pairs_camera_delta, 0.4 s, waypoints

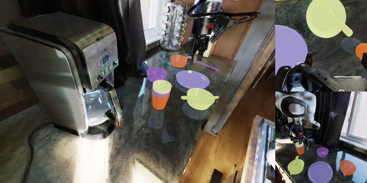R 244 -123 587, -2 89 46, -71 31 -63, 88. Camera 446, 3 -78 -62

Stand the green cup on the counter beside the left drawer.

position x=-138 y=+59 z=-69 rotation rx=+13.0 ry=+2.4 rz=-2.6
